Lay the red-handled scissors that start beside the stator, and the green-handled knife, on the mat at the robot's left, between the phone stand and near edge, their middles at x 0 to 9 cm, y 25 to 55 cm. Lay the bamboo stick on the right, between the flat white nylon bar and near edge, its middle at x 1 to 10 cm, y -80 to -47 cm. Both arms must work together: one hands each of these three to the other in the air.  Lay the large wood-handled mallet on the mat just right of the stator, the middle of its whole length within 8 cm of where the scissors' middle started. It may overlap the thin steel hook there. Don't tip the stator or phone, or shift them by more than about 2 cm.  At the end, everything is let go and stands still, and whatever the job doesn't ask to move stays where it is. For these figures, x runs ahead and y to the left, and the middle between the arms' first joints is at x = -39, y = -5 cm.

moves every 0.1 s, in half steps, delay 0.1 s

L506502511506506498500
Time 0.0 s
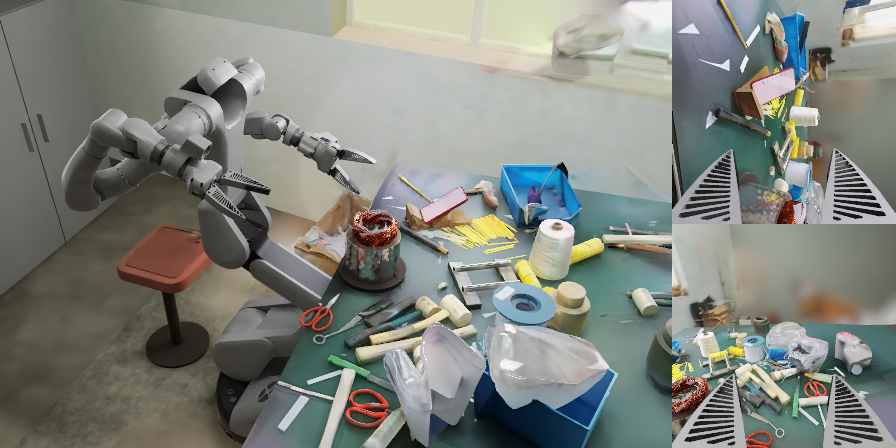C535 R455705565587536467463502407119e333728606 L528759693587535466533406490119e370723741

L511504519511512496500
L512504517512516493500e534500590
L514502514512516493500e538494593
L513506519515516495500
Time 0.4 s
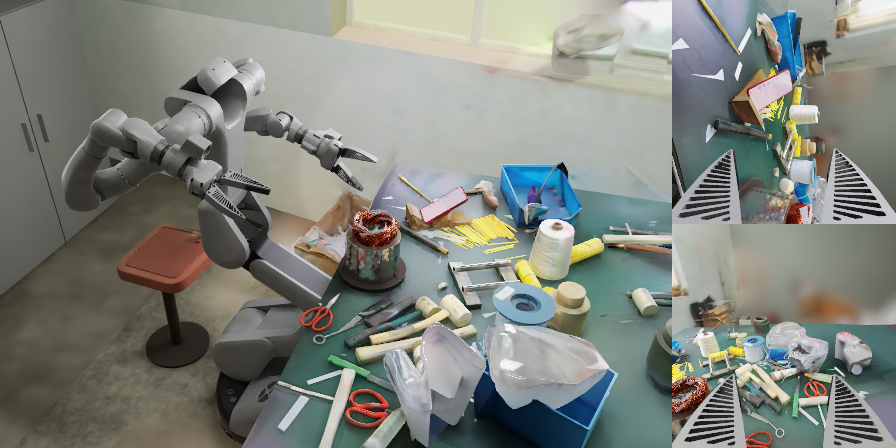C535 R455705565587536467463502407119e333728606 L530760698585535461529406479119e375723752

L513504519513514495500
L512504515513516495500
L512504517513516495500
L512506517513516495500
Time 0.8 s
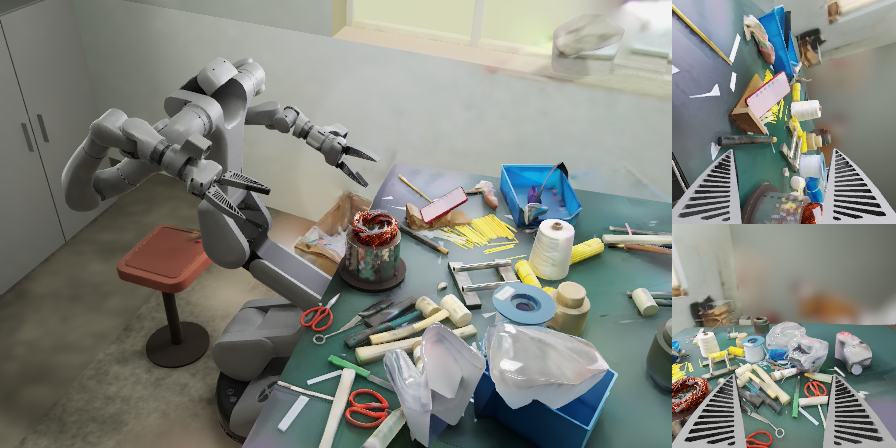C535 R455705565587536467463502407119e333728606 L533760703583536457523408467119e381721764

L512506517512516493500
L512504517512514493500
L513506519513514495500
L513504519513516495500
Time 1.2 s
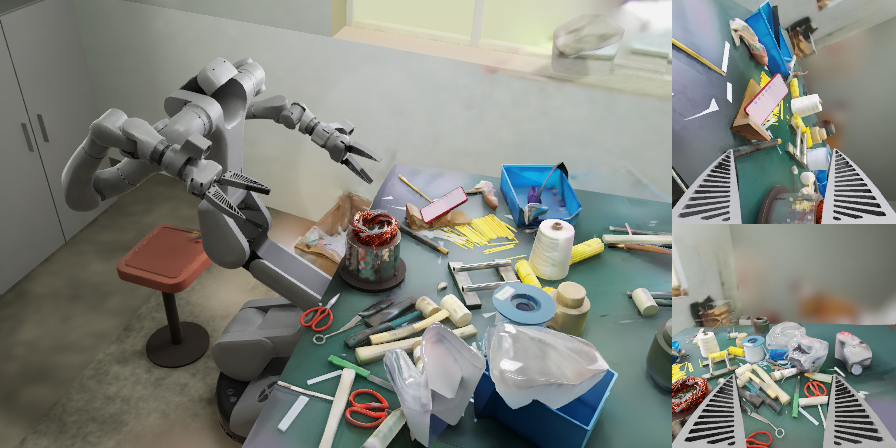C535 R455705565587536467463502407119e333728606 L536761708580537452515411456119e387719771

L511504517513516495500
L511506517513516495500
L513506519513514495500
L514506521513514495500
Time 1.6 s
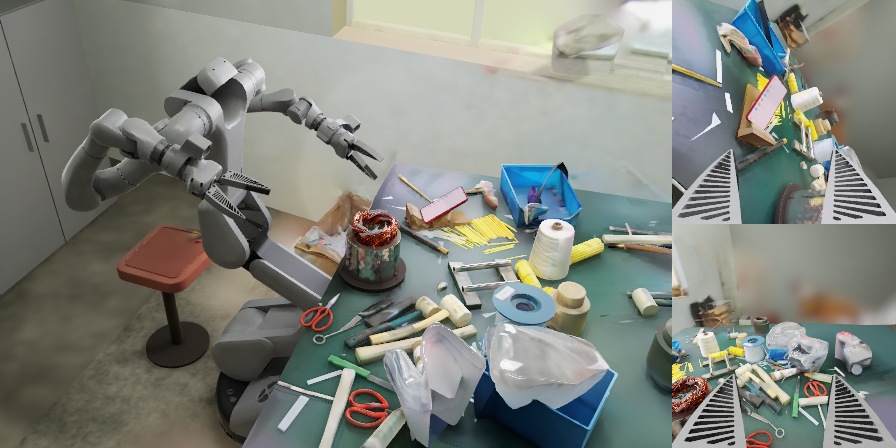C535 R455705565587536467463502407119e333728606 L538762713576539448507415447119e393716778

L512506521513514495500
L512508521513516495500
L513508523515516495500
L513510525515514495500
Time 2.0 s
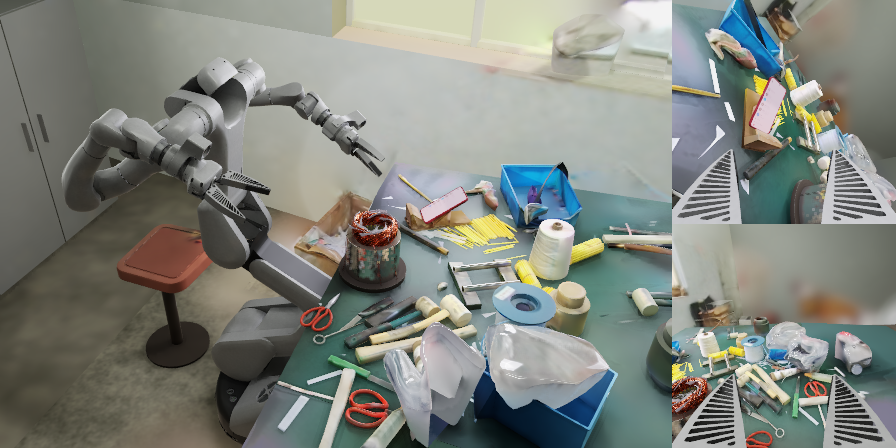C535 R455705565587536467463502407119e333728606 L541763718572541444497421439119e399714783

L512508521513514495500
L514508522513514495500
L514510522515514495500
L513510523515514495500
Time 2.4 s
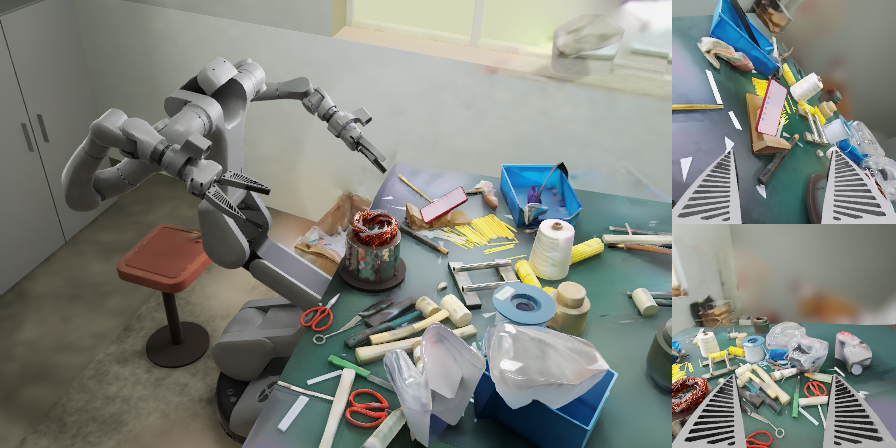C535 R455705565587536467463502407119e333728606 L544765722568544441488428432119e405711787

L512508521513514495500
L513508523513514495500
L515508524515514495500
L515510524515514495500
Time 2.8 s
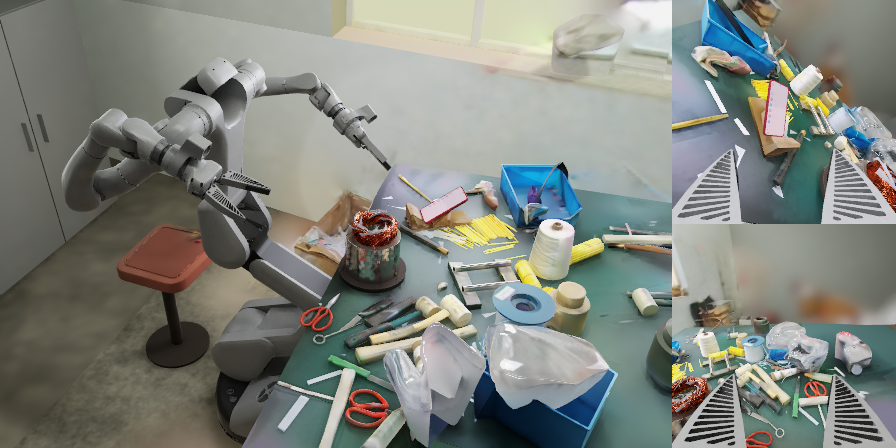C535 R455705565587536467463502407119e333728606 L546766727564547439478435427119e412709790

L512510521513514495500
L513510523513514495500
L513510523513514495500
L513510525516514496500
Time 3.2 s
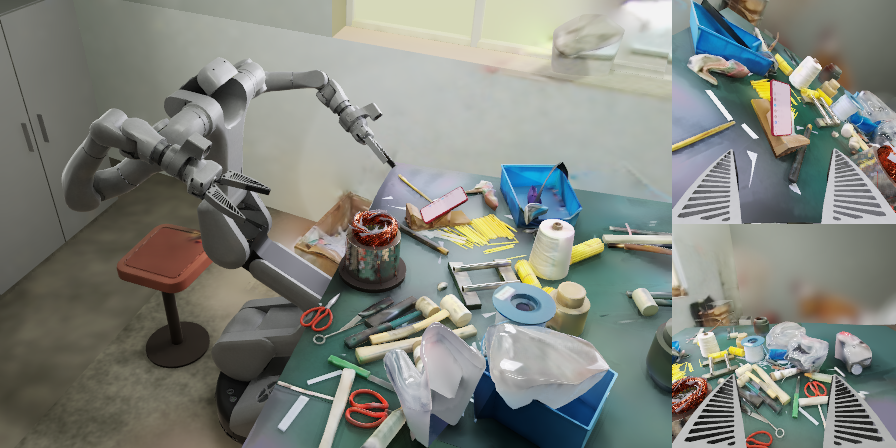C535 R455705565587536467463502407119e333728606 L549768732560550437468443424119e418705793

L513510523514514497500
L510514522513514495500
L513514525515514495500
L514514522515514495500
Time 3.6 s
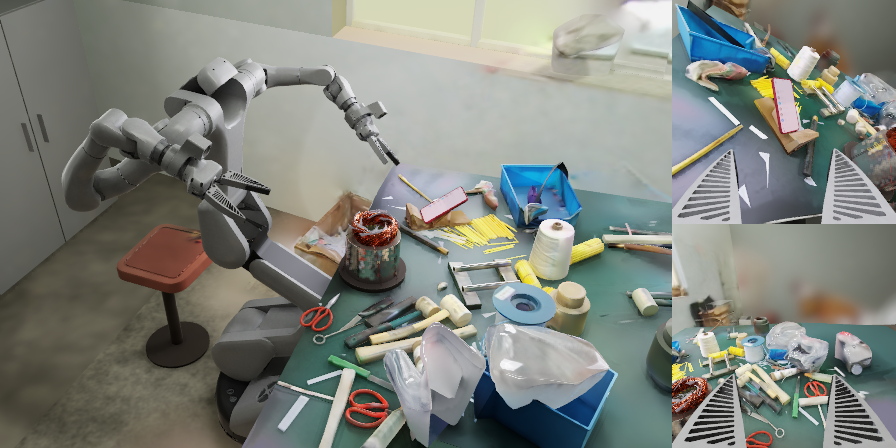C535 R455705565587536467463502407119e333728606 L551770736555555437458453422119e424701794

L514512521513512495500
L512512521513512495500
L513516523513514495500
L513516523513514495500
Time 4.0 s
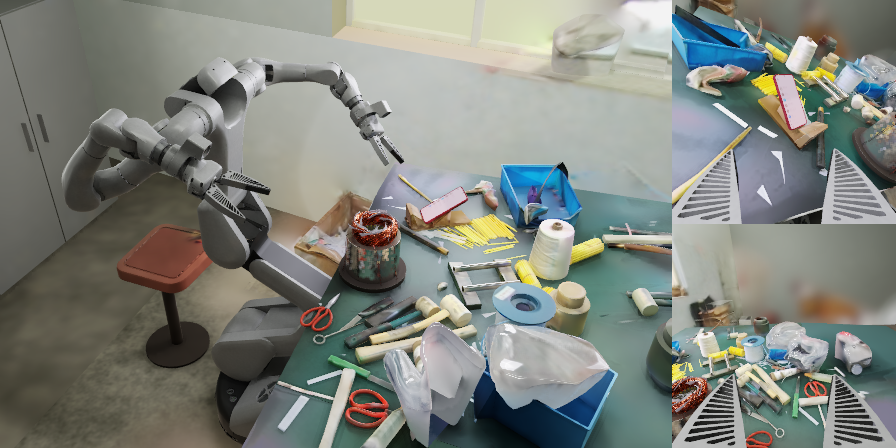C535 R455705565587536467463502407119e333728606 L554772741551559437449462423119e430697795

L512516521513512495500
L511516519513514495500
L512516521515514495500
L513518523515514495500
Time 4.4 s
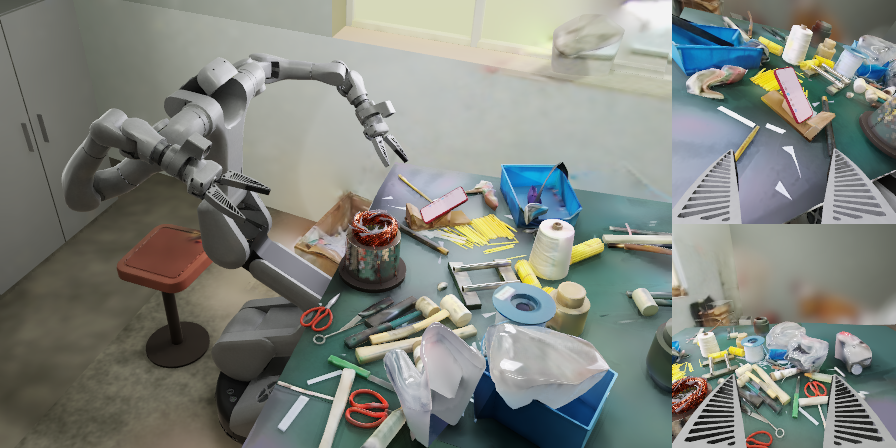C535 R455705565587536467463502407119e333728606 L556775745548563439440472425119e435694796

L509518520513514495500
L512516521513514495500
L512518521513514495500
L512518521515514495500
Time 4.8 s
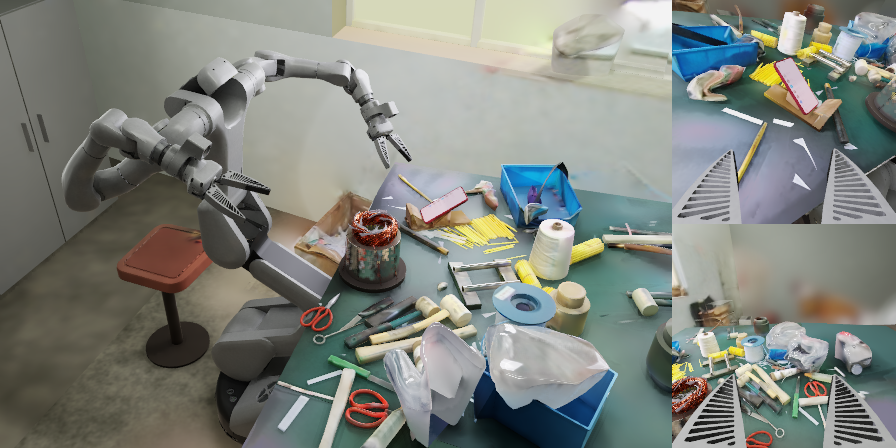C535 R455705565587536467463502407119e333728606 L559779750544567440432481429119e441692795

L511516519515514495500
L511518519513514495500
L512520521513514495500
L512518521513514495500
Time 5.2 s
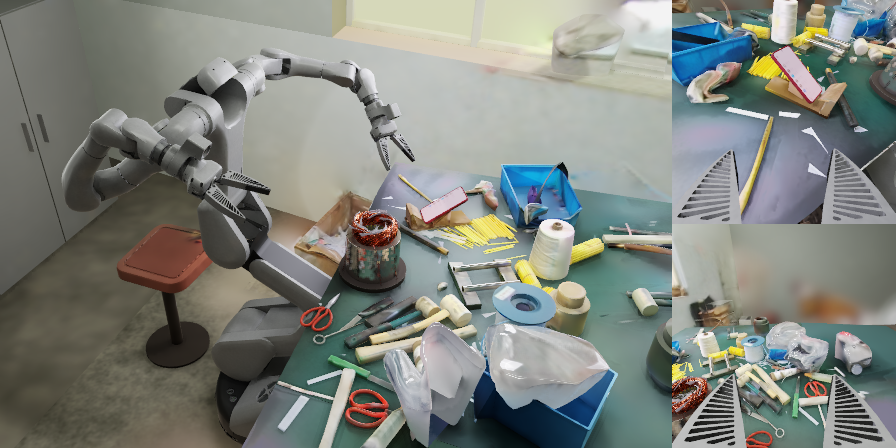C535 R455705565587536467463502407119e333728606 L561782754540571443425491435119e446690794

L513516519512512493500
L510508511509508495500
L508508510508508497500
L507512514509510497500
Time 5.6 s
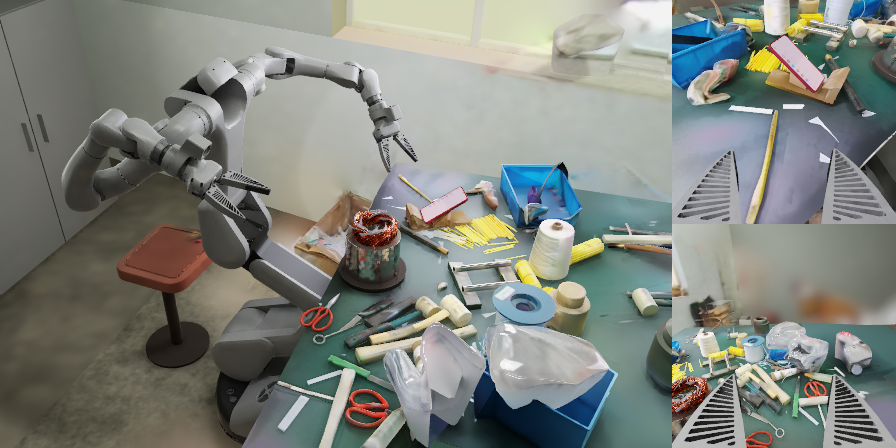C535 R455705565587536467463502407119e333728606 L562785757539574445420497440119e450689793

L509512514509510497500e513508495
L509510512509508497500e509510497
L516502509506506494500
L510506509507508495500
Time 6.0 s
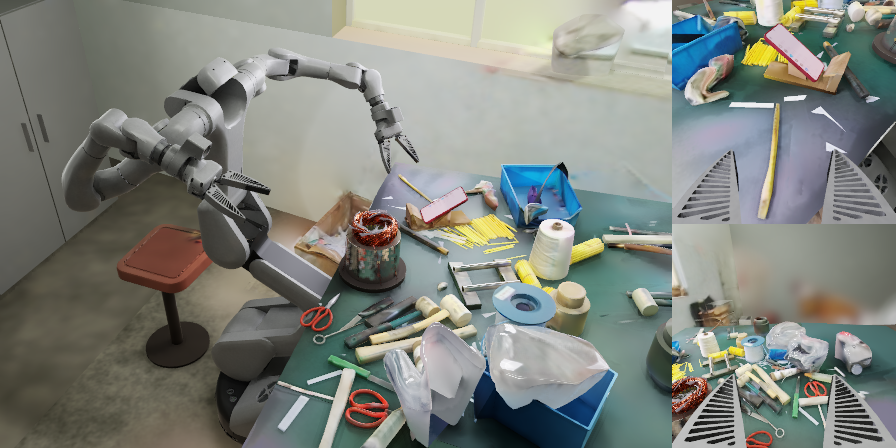C535 R455705565587536467463502407119e333728606 L564787759537576447416503445119e452690793

L508506510506506498500
L507506508506506498500
L505506509506506498500
L505506507506504498500e502510499
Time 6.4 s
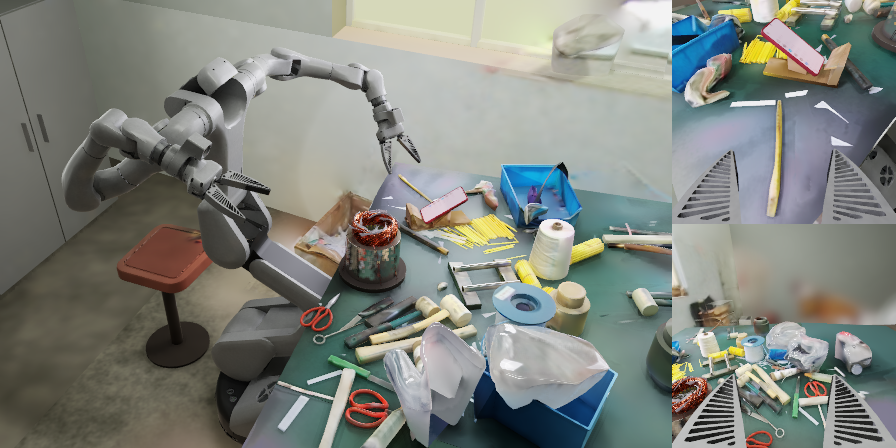C535 R455705565587536467463502407119e333728606 L565789761536578449414506449119e454690792

L505506507506504498500e500512500
L506502506503504497500
L507504508503504497500
L505506509506506498500
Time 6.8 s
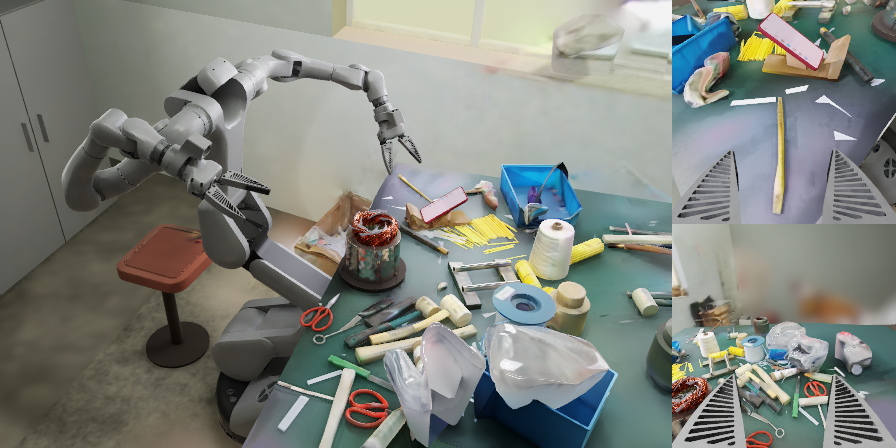C535 R455705565587536467463502407119e333728606 L566790762536579450413509452119e455691792

L505504507506506498500
L505504507506504498500
L505508509506504498500
L505508509506506498500
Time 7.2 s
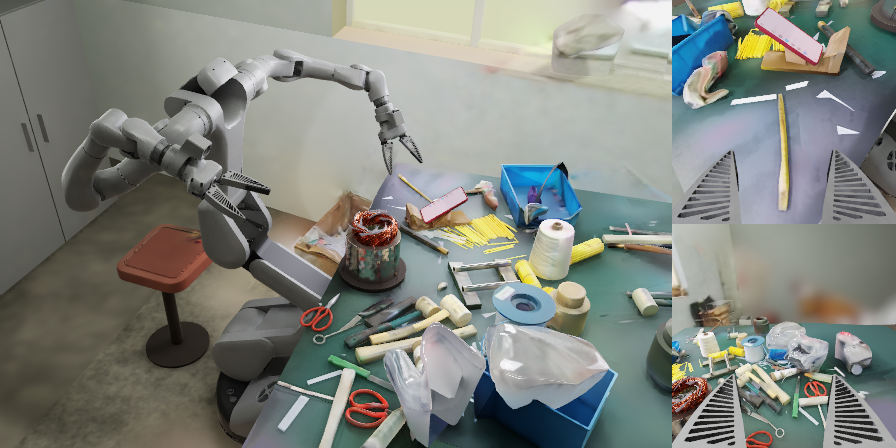C535 R455705565587536467463502407119e333728606 L566791764535580452411512455119e457691791

L505504509503504497500e502514499
L504500505e496516501
L506496500
hold
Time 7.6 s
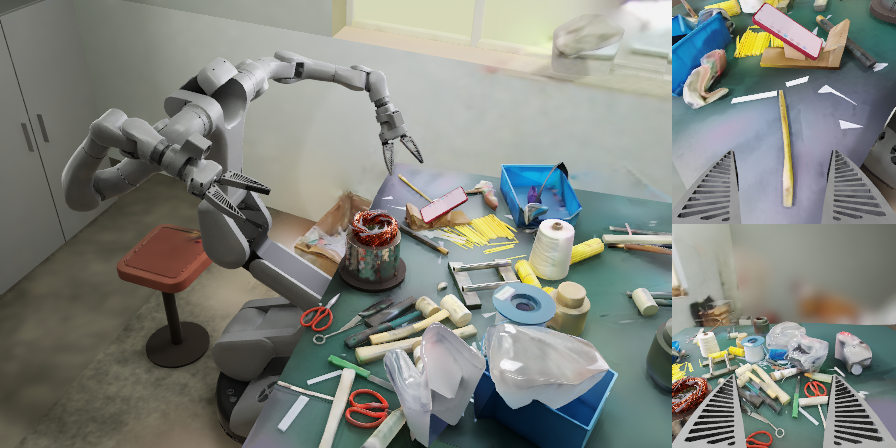C535 R455705565587536467463502407119e333728606 L567791765535580452411514457119e458692791

hold
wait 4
L503506490499500504487
L508512482498498507487
L515502484498498505495
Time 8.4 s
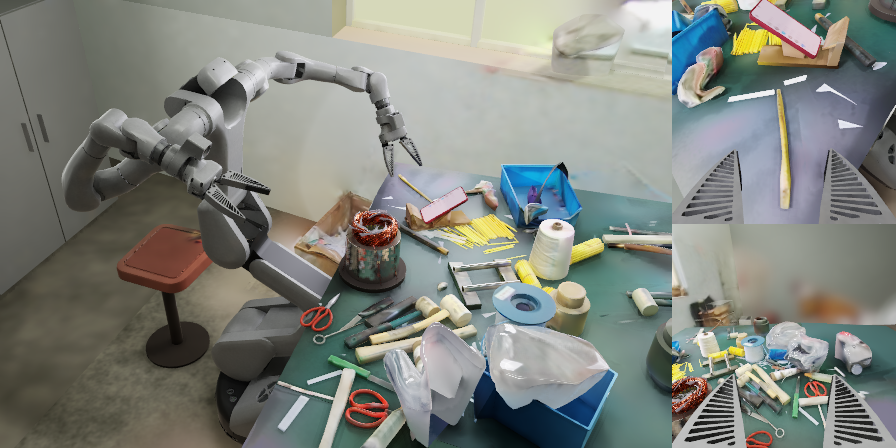C535 R455705565587536467463502407119e333728606 L567794763533581452411511457105e460692790

L518502485497498503487
L519504481496496506487e524510489
L519500482497496503494e516516492
L526488484496496499494
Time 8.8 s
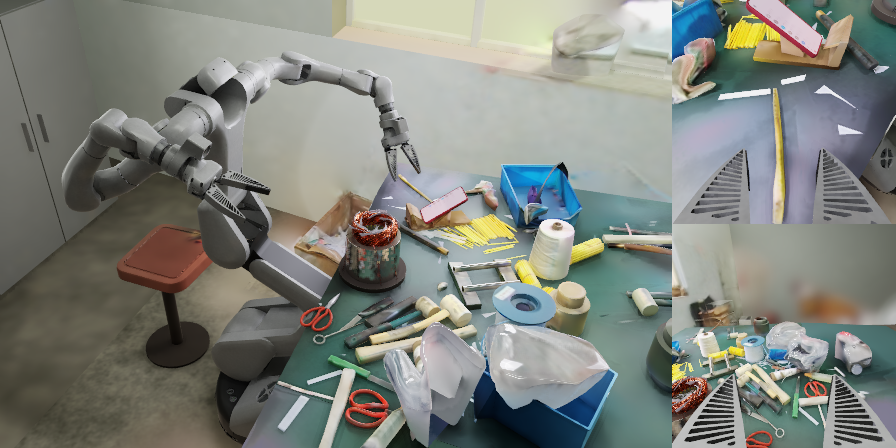C535 R455705565587536467463502407119e333728606 L569796760530582451411506455091e465692788

L514500486497498503494
L517498488497498503490
L521496488498498501493e513518495
L521494488498498501490e508526497
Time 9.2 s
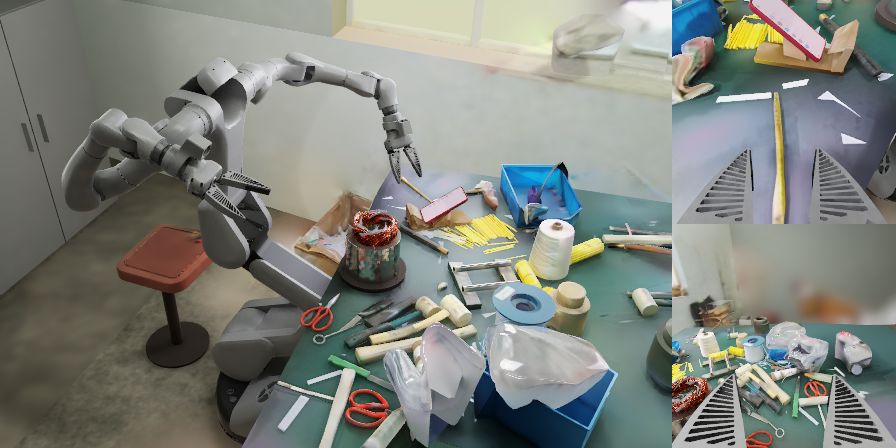C535 R455705565587536467463502407119e333728606 L570798758528582451411503454077e468693786

L518496479494496502493
L514492486
L512496491498498501493
L509502490497498503493e509520495
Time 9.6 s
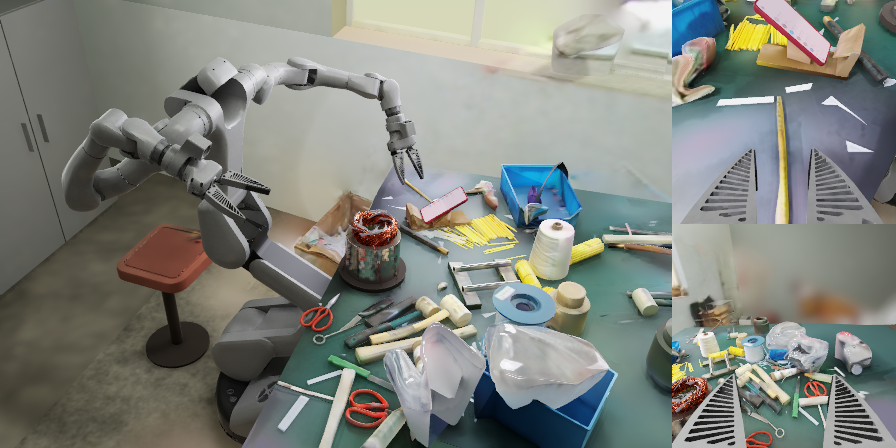C535 R455705565587536467463502407119e333728606 L571799755527582450412500453066e469697786

L514496491e507522495
L514498491496498499492
L505504496498498501492
L506504498
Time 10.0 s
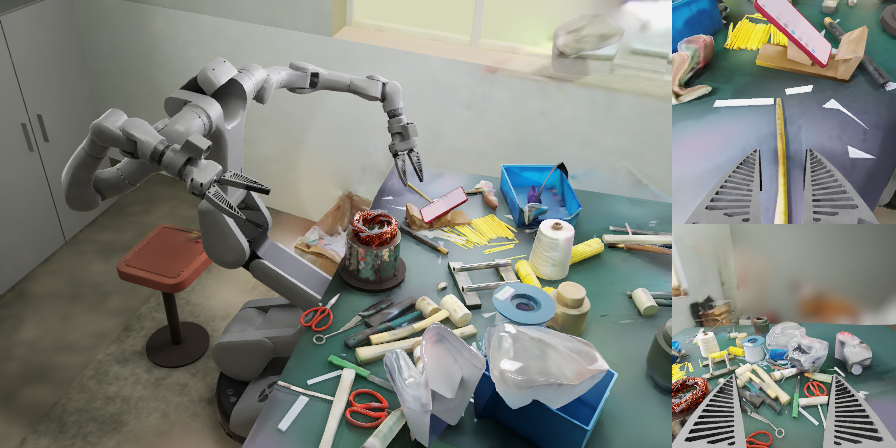C535 R455705565587536467463502407119e333728606 L573800754526582448412498452053e471699785

L504506499
L503506497
L504506499500500500494
L503508501500500500494
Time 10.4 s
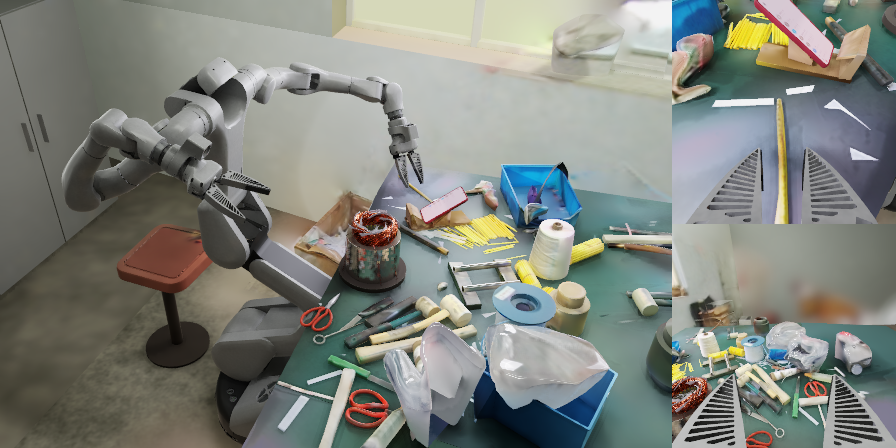C535 R455705565587536467463502407119e333728606 L573802753526582449412498452050e471700784

L504506501
L504508499
L504504499
L504502501
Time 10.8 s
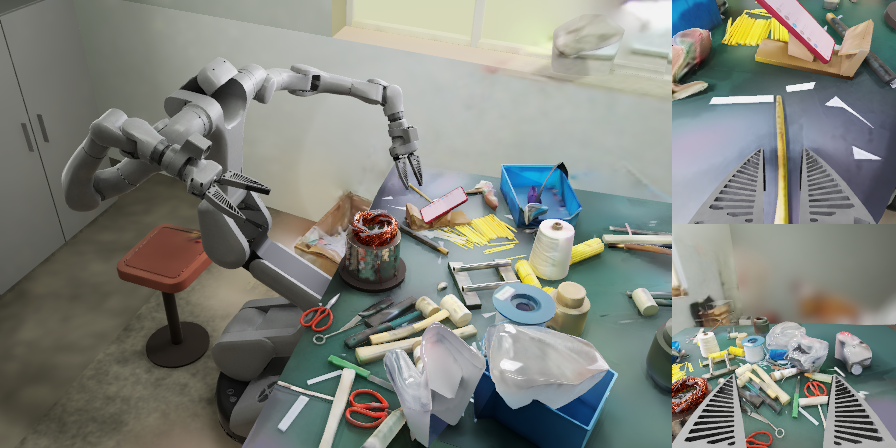C535 R455705565587536467463502407119e333728606 L573803753526582448412498452047e472701784

L503506501
L503504501e499512498
hold
hold
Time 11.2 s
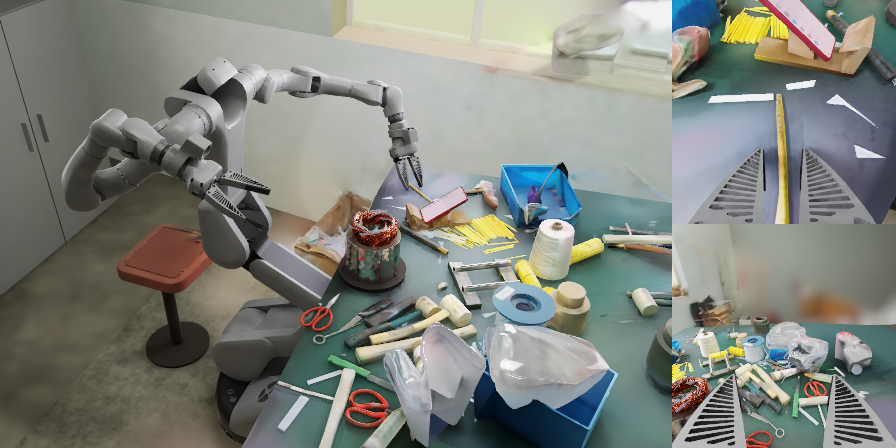C535 R455705565587536467463502407119e333728606 L573804753526582448412498453047e472702784

L501498502500498500460
L501498502500498500460
L500500500500500500474
L501498497498500501487
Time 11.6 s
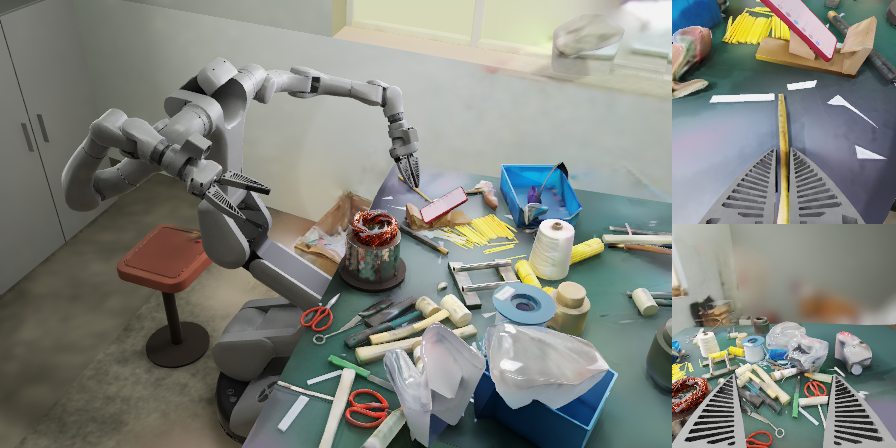C535 R455705565587536467463502407119e333728606 L574804753526582449412498452015e471703784

L500498500498500501487
L502500499500500500487
hold
hold
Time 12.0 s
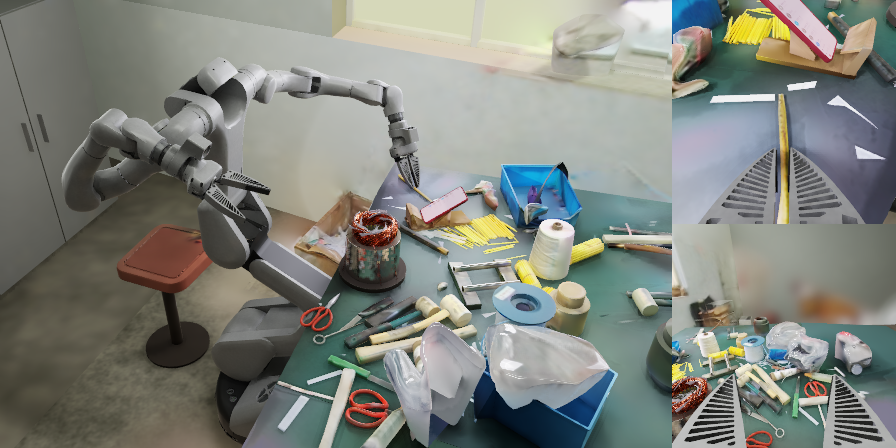C535 R455705565587536467463502407119e333728605 L574804753526582448412498452015e472703784

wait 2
R502498499e499500498
R505492496499498498500e502500493
R512484493498496494500e504502488
R519476487497494492500e505502483
R524468485495492491500e506500475
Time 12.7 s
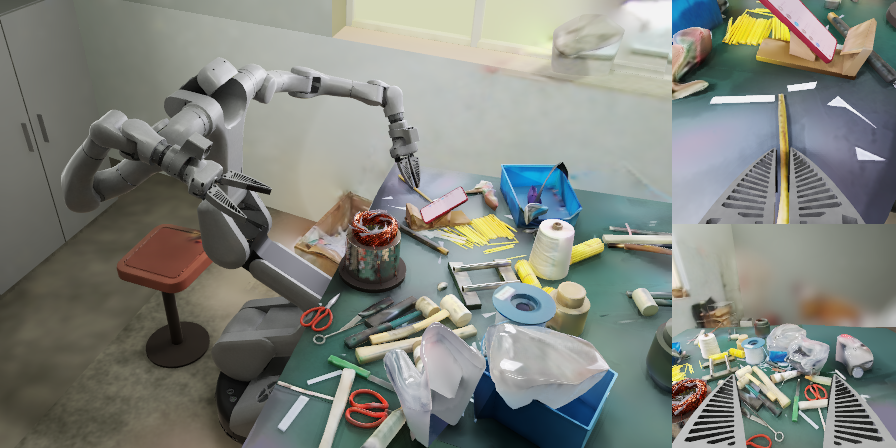C535 R457703563589534468466502406119e334728603 L574804753526582448412498452015e472703784

R529464485494490489500e508500469
R535462485494490489500e511502464
R539458484491488488500e511500460
R544460482490486489500e515500459
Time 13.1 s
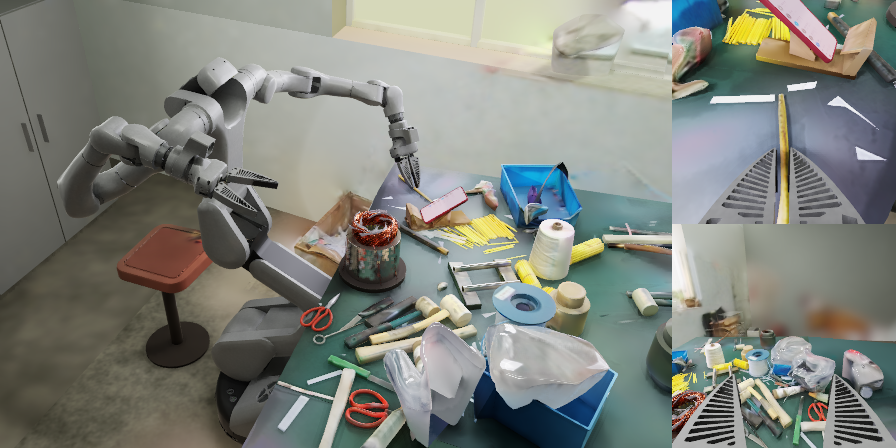C535 R464696559593526473472499404119e336729597 L574804753526582448412498452015e472703784

R548464487490484489500e517498458
R552468490488482491500e517498458
R556476495488482491500e518496455
R560486502487480494500e521498458
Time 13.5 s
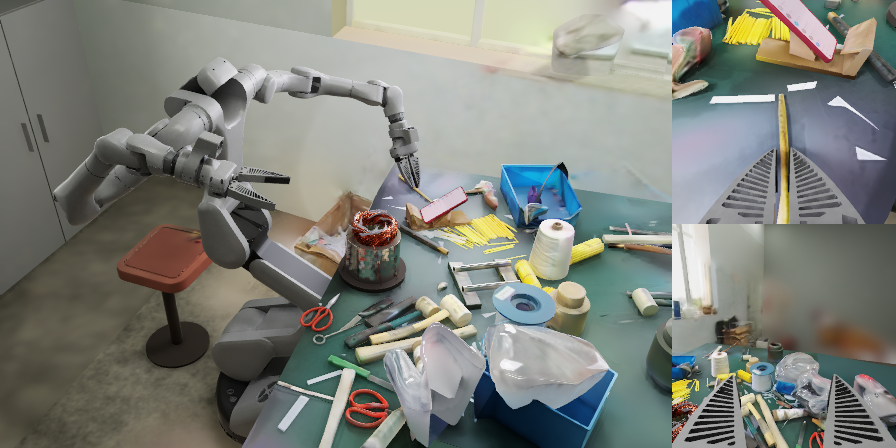C535 R474690556597518482483493402119e340729589 L574804753526582448412498452015e472703784

R562496507484478497500e523496458
R565506515482478498500e523496458
R566520525483476500500e523496464
R563532533482476502500e523496464
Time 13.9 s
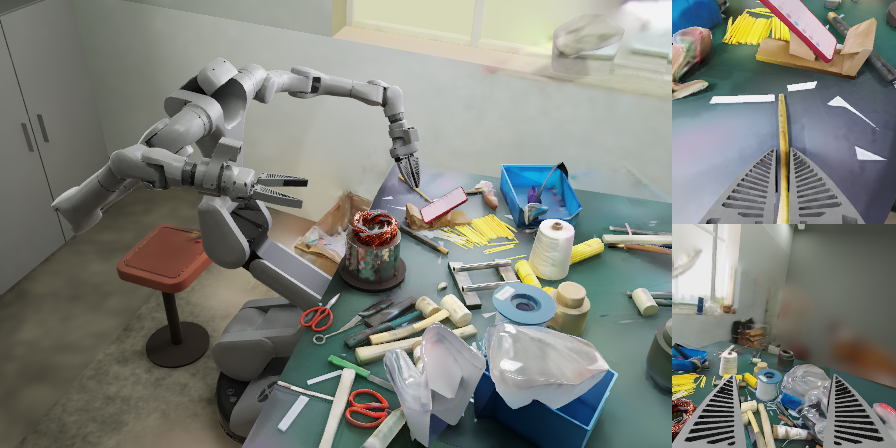C535 R488692558599515496499481402119e345729581 L574804753526582448412498452015e472703784

R559546540479474506500e522494467
R556558548477472508500e522494467
R551570554478472510500e521492469
R543578559479474512500e520494474
